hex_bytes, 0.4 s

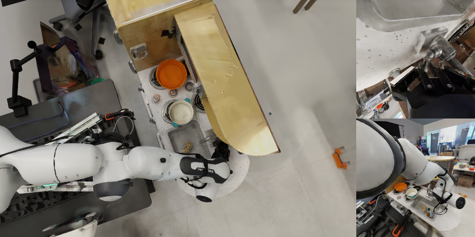R 233 1251 106, 38 53 76, -51 -57 65, 27. Camera 1370, 0 99 17, 100 0 0

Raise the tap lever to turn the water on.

80989472E7059854D0B0F
